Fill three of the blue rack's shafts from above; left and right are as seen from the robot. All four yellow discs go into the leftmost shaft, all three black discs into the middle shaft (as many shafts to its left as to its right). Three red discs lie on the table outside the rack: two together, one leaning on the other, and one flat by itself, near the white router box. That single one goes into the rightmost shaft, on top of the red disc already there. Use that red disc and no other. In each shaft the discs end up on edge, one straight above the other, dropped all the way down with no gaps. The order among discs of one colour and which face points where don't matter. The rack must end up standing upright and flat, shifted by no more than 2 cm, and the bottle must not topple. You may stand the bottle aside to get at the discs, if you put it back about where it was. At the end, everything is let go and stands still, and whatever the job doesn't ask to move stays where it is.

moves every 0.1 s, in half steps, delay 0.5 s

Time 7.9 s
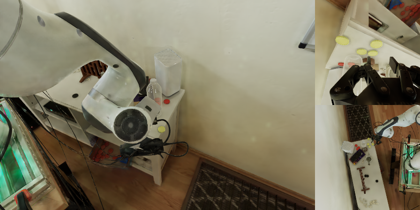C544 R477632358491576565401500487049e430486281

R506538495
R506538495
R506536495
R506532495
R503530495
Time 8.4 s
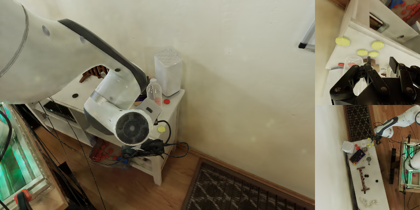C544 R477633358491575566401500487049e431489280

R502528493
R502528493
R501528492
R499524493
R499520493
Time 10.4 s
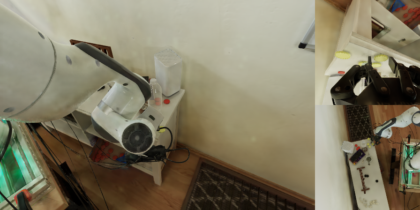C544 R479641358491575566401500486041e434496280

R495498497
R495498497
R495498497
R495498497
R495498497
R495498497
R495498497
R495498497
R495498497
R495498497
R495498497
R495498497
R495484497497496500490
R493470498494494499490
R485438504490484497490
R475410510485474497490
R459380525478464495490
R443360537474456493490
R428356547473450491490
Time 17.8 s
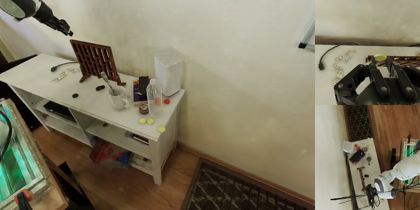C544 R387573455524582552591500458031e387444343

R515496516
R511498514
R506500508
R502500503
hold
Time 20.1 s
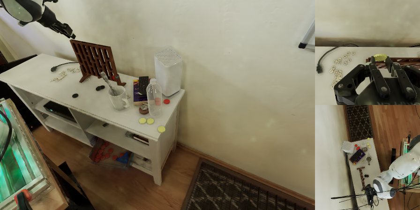C544 R388577458526581553590500456031e393447346

R498516501
R497516500
R497516500
R497516500
R497510500
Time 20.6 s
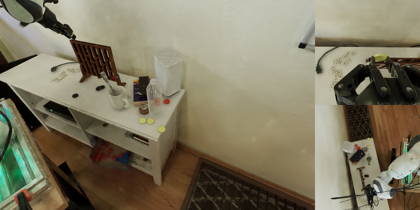C544 R388578458526581553590500456031e394448347

R498510497
R496510495
R496510495
R496510495
R496510495
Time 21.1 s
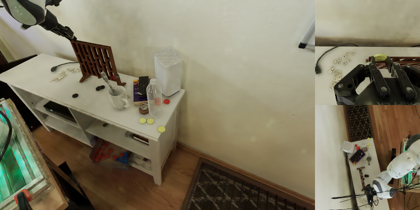C544 R388580458526580554590500456031e396449348

R496510495
R496510495
R496510495498500501519
R496510495498500501519
R496510495498500501519
R498510494498500501511
R501508494
R502506493
R502506493
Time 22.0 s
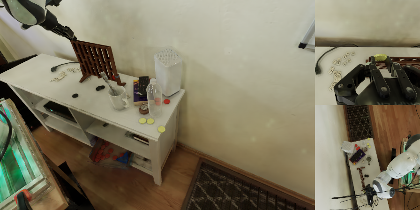C544 R388580458526580554590500456034e396449348

R502506493
R502506493
R502506493
R502506493
R502506493
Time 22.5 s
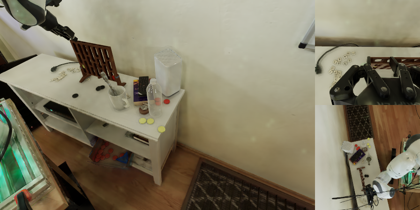C544 R387580459526580554590500457050e397450348

R504498492496504501500
R506488488492510503500
R517480476488520504500
R527472463484526505500
R545472444480532503500
R561472426478536502500
R553476435484526500500
R557482427484526500500
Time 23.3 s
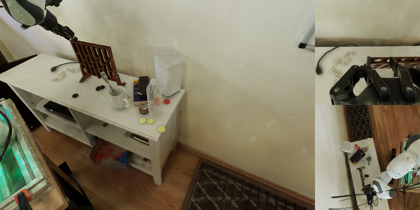C544 R388580458526581552589501453050e396449348

R558490421484528502500
R553492425484526502500
R556496423485526504500
R558498419485526504500
R558500419485526504500
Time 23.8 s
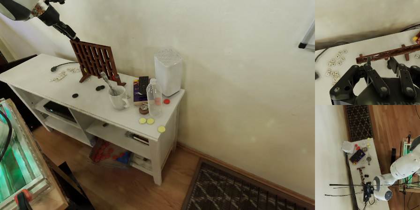C544 R395579452530588536577500436050e391446345

R561502416487526506500
R563502415487528506500
R563504415488526507500
R563504412488526507500
R565506411488528507500
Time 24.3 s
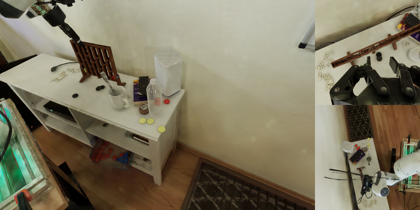C544 R405580440530593522563498422050e386443341

R566506410489528509500
R566504410490528510500
R567504407492528509500
R567504407492528509500
R548500429494518505500
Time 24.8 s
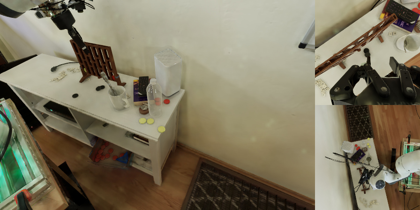C544 R416583427525596509547496412050e384442338

R548498429495518507500
R550498425496520508500
R559500413496524511500
R547498430495518507500
R547498427496518508500
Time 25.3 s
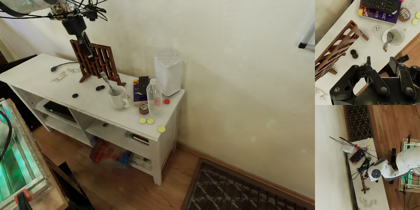C544 R427586413517599500528496404050e384441335

R547500427497520510500
R552502418500524513500
R560504412501526514500
R563506412502528516500
R561506419504528518500
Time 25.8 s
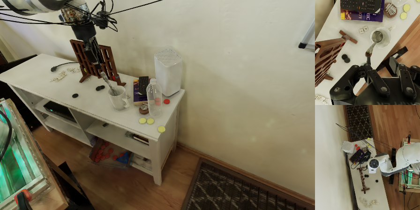C544 R436588401509600497514496401050e385441333

R560508427505528519500
R562510433508528519500
R561510442509526518500
R562514443512528521500
R566518445512530521500
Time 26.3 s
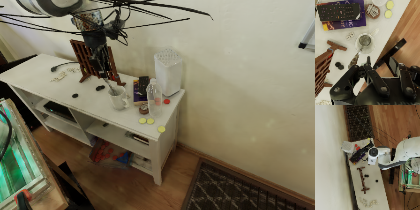C544 R446590386501600496496496400050e388441330

R562516453513526520500
R566520458515528522500
R569524461517530522500
R563520470515526519500
R569526474518526519500
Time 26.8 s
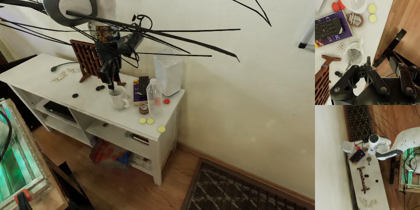C544 R457593372490599500476497403050e396443325

R574532477520528522500
R567526485519524518500
R573534489520526520500
R577540491523528520500
R569534497522524518500
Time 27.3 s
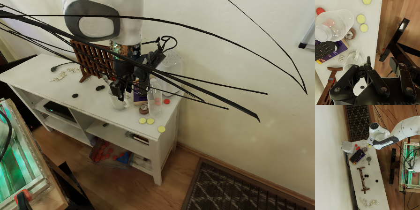C544 R468598362479597508457498410050e408449318

R573540499522526518500
R575546502525526519500
R572540504524524517500
R572548507525526516500
R574554510526528517500
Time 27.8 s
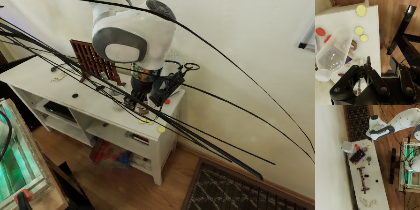C544 R478606357470593520442498419050e421459311

R570552511525528516500
R564554513524526514500
R557552514524522511500
R550542514522520508500
R545532515519518508500
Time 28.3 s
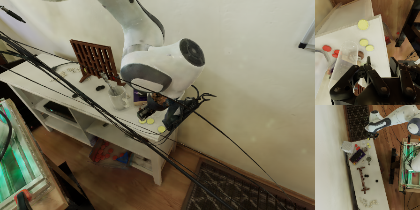C544 R487617355464587534429498429050e432474304

R543520512517514505500
R540508512515512503500
R537494509513510500500
R533490507512506499500
R529488505510504500500
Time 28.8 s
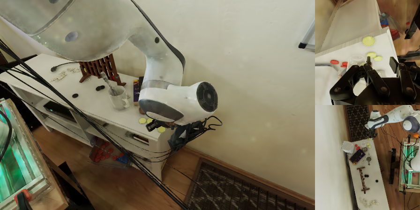C544 R493631355462580546420497440050e440490300

R527488505509504498500
R527492505509504498500
R524494504508504497500
R525490503508502497500
R525486503508502497500
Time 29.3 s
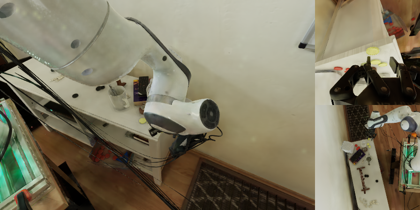C544 R495638356462577551418497443050e442498298

R527480502506502495500
R527480502506502495500
R525480503506502495500
R525480503506502495500
R521482504506502495500
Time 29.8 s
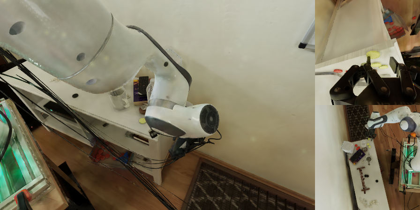C544 R495640356461576552417496444050e442501298

R514484504506500498500
R505488503
R500490503
R498494501
R497496502
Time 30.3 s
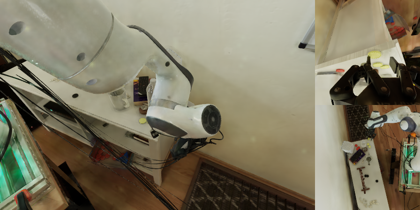C544 R497639356462576553417497445050e442501298

R498496501
hold
hold
hold
hold
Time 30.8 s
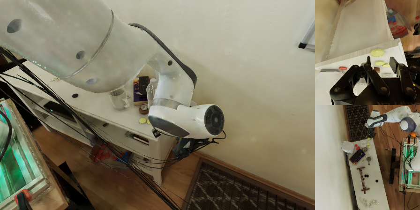C544 R498638357463575554417499444050e442501298

R502504499
R504510499
R506512501
R506516501
R506522501
R504526502
R504528502
R504524499
R506520501
R506518498
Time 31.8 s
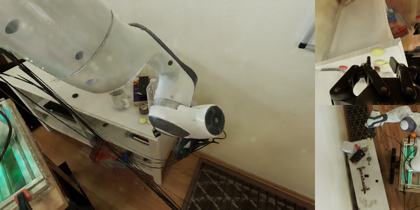C544 R499638357463575555417499445050e442502298

R506516498
R504514499
R504514499
R502512499
R502508499
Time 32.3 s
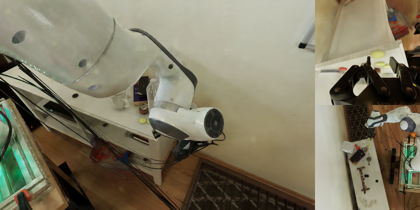C544 R498640357463574556416499445050e443503298

R500506497
R500502497
R499500496
hold
hold
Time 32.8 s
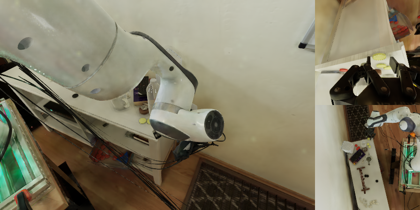C544 R499641357463574556416499445050e443505298

hold
R500498500499500498460
R500498500499500498460
R500498500499500498460
R500498500499500498464
R500498500499502498470
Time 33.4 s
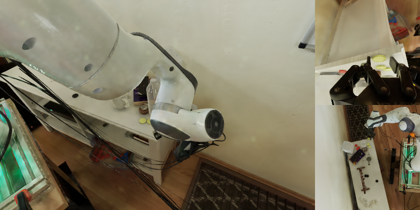C544 R499642357463575555417499444050e443505298

R500498500499502498470
R500498500499502498470
hold
hold
hold
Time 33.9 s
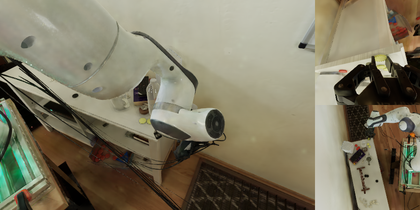C544 R499641357462575555417499444030e443505298

hold
hold
R496500501
R496500501
R496498501
R496500501
R496500501
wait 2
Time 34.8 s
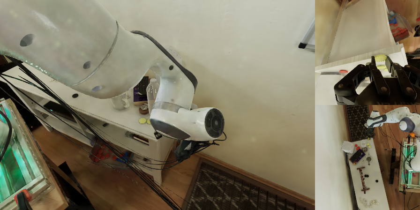C544 R500641357464576554417500444030e443504299

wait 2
R497484500500498500490
R497470500499494498490
R489438499495488494490
R483408498493482491490
R466376502486470486490
R448354502481462479490
R428348506479456476490
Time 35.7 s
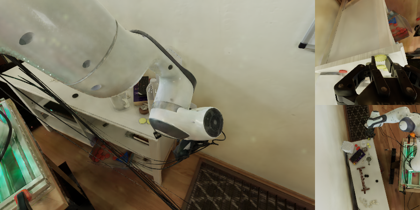C544 R499641357463576554417499445030e443502299

R413350510478452472490
R403362516476450470490
R398372519478448469490
R398384529480448468490
R404392537481448466490
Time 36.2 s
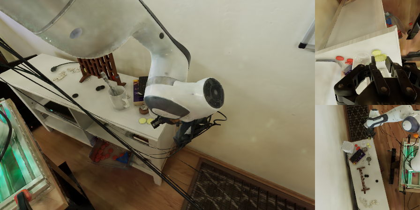C544 R496625358462581545424501435030e438487301

R410402551482448464490
R415408560482448464490
R426422564486452466490
R438432564488456469490
R450442560491460472490
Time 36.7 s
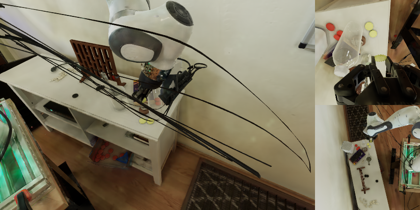C544 R480602365466591525445503417030e422461311

R473458539494470479490
R476462544494472479490
R478464556494470479490
R472462571495468478490
R477466564496474482490
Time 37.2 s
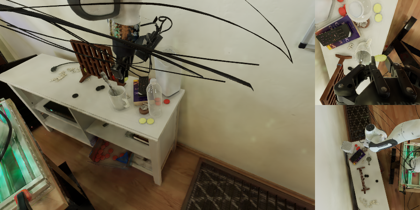C544 R463588378479597510470503405030e402446322

R474464567497474480490
R473464572495474478490
R468464582497472477490
R473468569498476481490
R471468574500476480490
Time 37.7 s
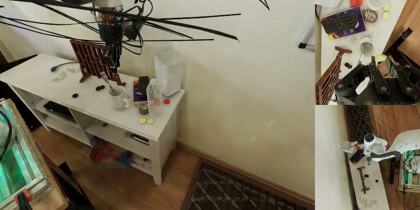C544 R456583387488599503486502401030e391442328

R471468576498474478490
R466468586500472477490
R470472575501478482490
R467472577501476482490
R465472578502474480490
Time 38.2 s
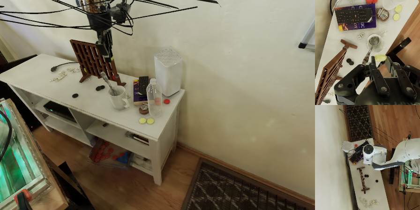C544 R449578399498600501501501400030e384440332

R458472589504472479490
R465476576504478482490
R461476577504476482490
R459474581505474481490
R451472590508470481490
